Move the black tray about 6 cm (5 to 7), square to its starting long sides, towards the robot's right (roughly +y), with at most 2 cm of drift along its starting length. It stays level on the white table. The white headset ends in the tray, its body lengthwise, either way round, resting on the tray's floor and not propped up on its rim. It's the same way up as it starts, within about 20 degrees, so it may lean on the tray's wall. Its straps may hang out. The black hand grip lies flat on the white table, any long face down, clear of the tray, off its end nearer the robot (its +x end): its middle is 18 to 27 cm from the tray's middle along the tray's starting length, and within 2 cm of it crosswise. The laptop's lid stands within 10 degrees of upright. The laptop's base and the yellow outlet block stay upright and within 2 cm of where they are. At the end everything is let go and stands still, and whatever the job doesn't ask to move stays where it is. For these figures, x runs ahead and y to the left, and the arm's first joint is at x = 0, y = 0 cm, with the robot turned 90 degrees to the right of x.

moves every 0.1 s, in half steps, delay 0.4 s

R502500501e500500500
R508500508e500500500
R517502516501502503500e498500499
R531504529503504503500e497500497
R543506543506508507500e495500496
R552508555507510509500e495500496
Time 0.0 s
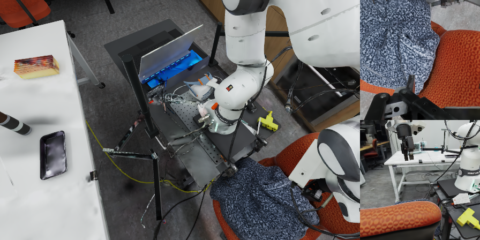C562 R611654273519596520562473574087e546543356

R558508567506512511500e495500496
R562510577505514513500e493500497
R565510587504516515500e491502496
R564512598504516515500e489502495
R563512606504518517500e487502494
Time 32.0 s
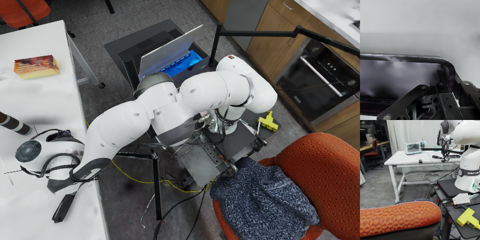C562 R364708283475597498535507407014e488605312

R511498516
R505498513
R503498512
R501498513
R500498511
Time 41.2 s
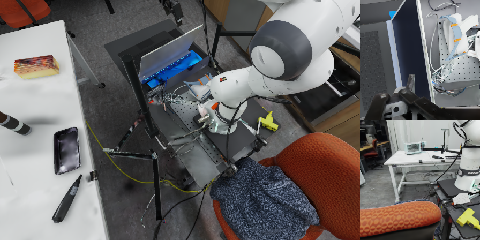C562 R493610420525596513552498414087e555547322

R493494501
R495500502
R495504502
R495504502
R495504502
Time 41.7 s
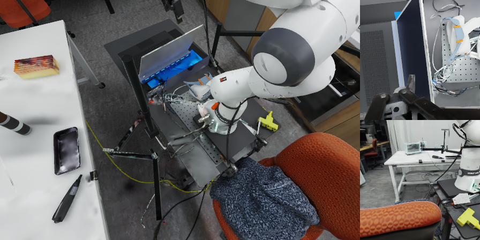C562 R492607420523596517554501416087e556548319

R495504502
R496502500
hold
hold
hold
hold
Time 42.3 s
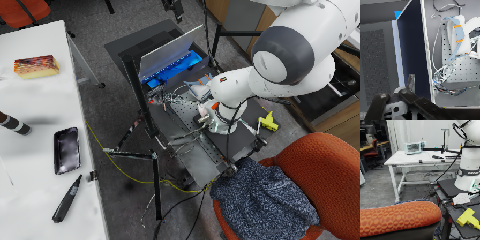C562 R492607420523596516555501416087e556548320

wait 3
R496536509494494508500
R492574518486488518500
R490610528483482523500
R489636536483480525500e480494515
R487650534487482520500e470496518
R487652529494488513500
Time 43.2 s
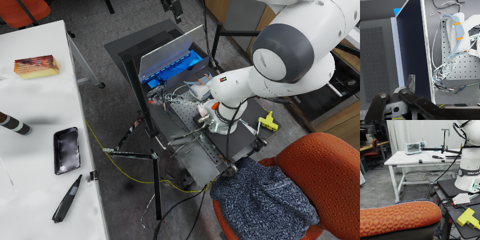C562 R491608420521597514555500417087e556547321

R491650526501492507500
R490648522503494503500
R494606515506494502500
R497566512506496501500e479500508
R490526524506496501500e477500507
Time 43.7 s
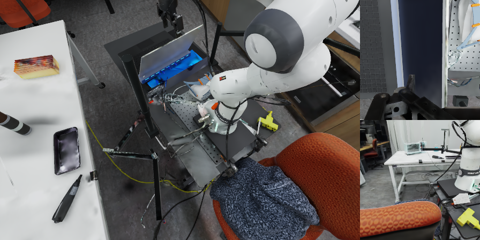C562 R488631425508600503562498421087e553546326

R480506535508498501500
R471494546506496501500
R463490554506496502500
R454476565
R449464576
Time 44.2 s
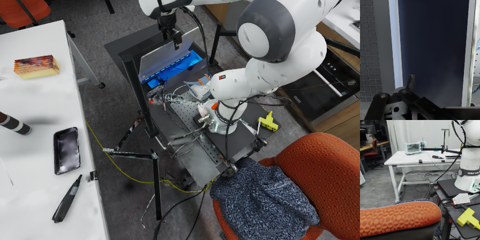C562 R487645426507600502562497422087e549544332

R440466587
R431468599
R429478598
R433486593
R444494578
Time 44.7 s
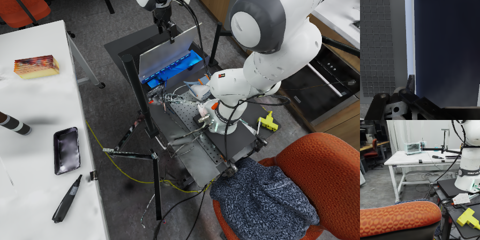C562 R481641433506600503563499423087e547544338

R454500565
R468502547
R478504532
R486502522
R488502517505498498500
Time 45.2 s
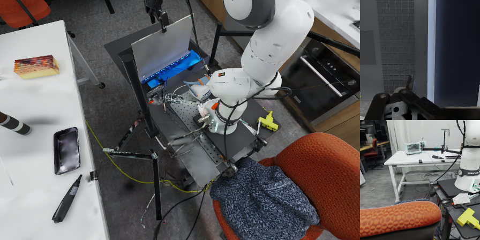C562 R471637446506600503563499423088e544543354

R492502514506498496500
R492502514506498496500
R493502512
R493502510
R495502507
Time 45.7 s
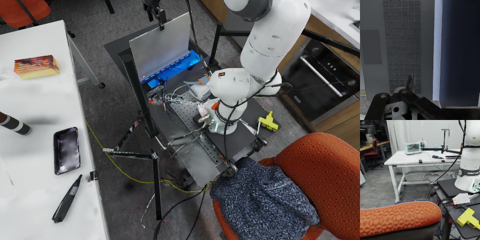C562 R469637449506600502563498423088e544544360

R498502506
hold
hold
R503464497
R505424493
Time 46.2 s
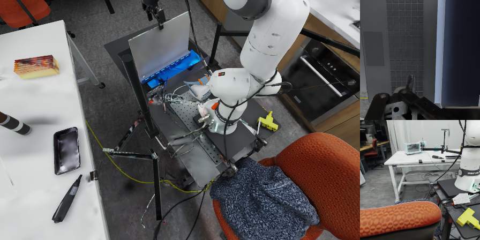C562 R468637450507600504564499423088e544544362

R518392479
R530372461
R563400416496494500500
R594438373489488500500
R619472347487486499500
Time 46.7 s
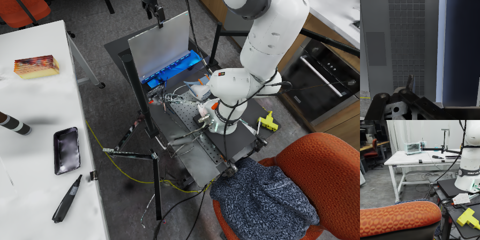C562 R468634452507600505564499423088e544544361

R633494331487486499500
R645520343487484499500
R654540357487482501500
R658574398485482504500e519544351
R653600434482480505500e503536392
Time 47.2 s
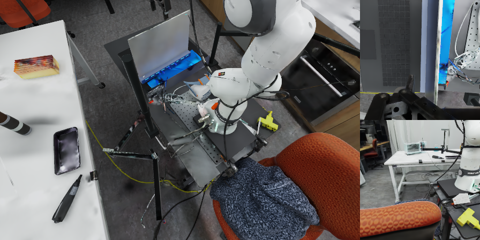C562 R477620441507600501566496425088e545543346

R650616461480480506500
R644624480481482509500
R637626490482482512500e478506490
R638624494483480510500e472502510
R620610495483482508500
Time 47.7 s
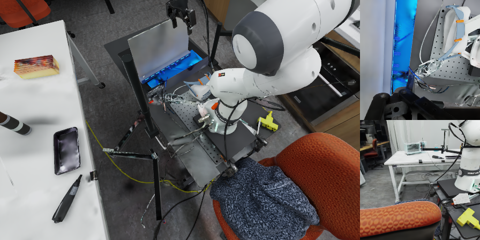C562 R504629425513599493572486432088e548547324

R603600495486484507500
R575578493489486506500e475496528
R558560492491488505500e473498523
R534538491496490505500
R517522490498494506500
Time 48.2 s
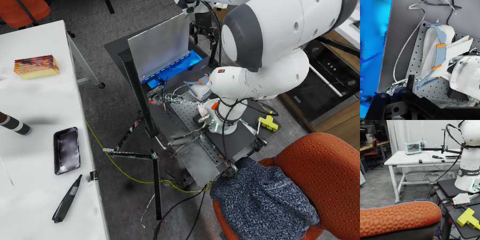C562 R529651426513598483578480441088e545547326

R506512487499496506500
R502508486500496504500
R502508486500496504500
R504508486499498506500
R504506486
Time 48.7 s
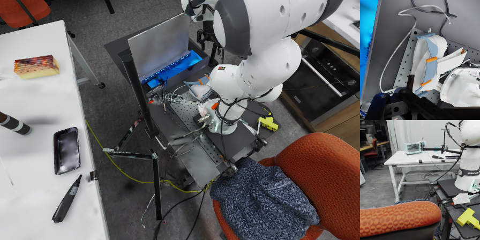C562 R538659427513597479581477446088e542546331

R503504488
R503500493
R502496496
R501496498
hold
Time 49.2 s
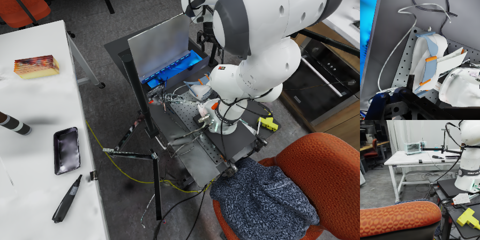C562 R538660426513597479582478448088e541546331

hold
hold
hold
hold
R496502500
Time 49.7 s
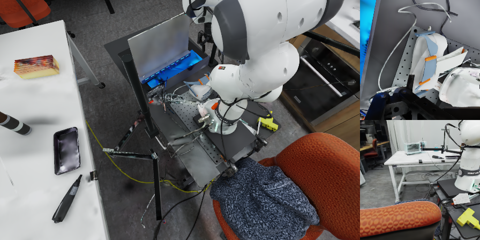C562 R539660425511597480582479447088e541547329

R496502500
R496502500
R513534495
R532568492
R536612483
R535644474
R529656469e509480609
R524658469e516482633
R517638475
R512618481
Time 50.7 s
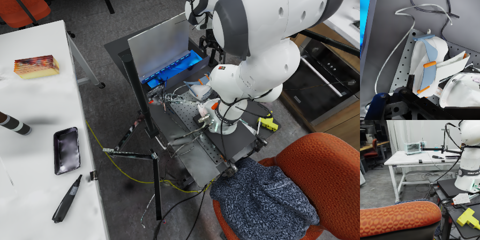C562 R542669424511598481582480447088e541546333

R507594490
R502578494
R499562497
R498550499
R496542498
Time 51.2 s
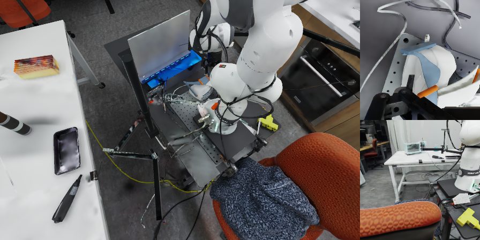C562 R547694417511597480583480448088e544543350

R498536499
R496532498
R496530498
R496522500
R497516503
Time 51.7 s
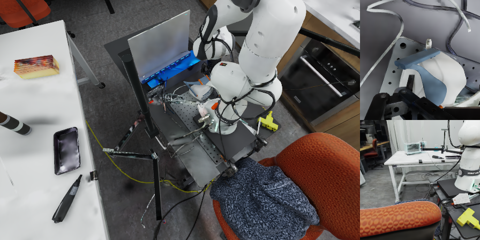C562 R548704416511597479583479448088e550543365

R498510506
R499506506
R499504508
R499504508
R498506506503500499460
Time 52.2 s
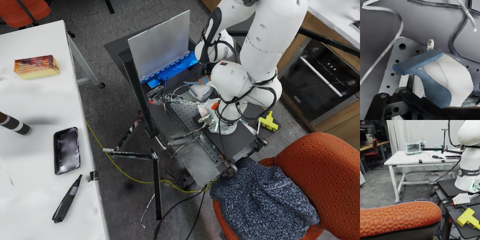C562 R548707415511597478583479448088e554544370

R497506503500500500460
R497504503500500500460
R497502503500500500460
R499500502500500500460
R499500497498500499460
